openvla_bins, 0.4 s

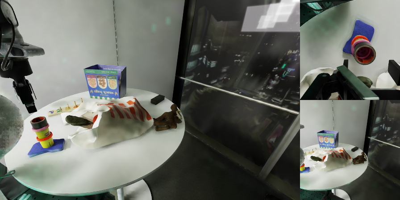R -422 25 444, -3 90 43, -71 -33 63, 66. Camera 426, 4 -90 -43

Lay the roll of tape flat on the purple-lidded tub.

done
